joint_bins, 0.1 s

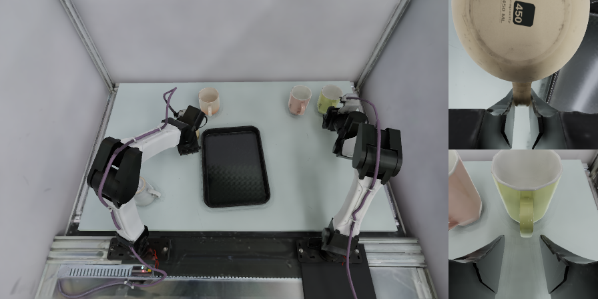R joints -15 121 54 52 -17 -3, 520 -399 66, 97 3 -24, 3 -100 -2, 49. L joints -27 104 68 -34 -18 -37, 351 165 62, 44 11 -89, 24 -97 -1, 15. Camera -178 4 947, 52 3 -86, 2 -100 -2

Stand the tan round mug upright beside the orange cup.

128 118 130 119 121 139 170 127 127 137 124 132 117 0
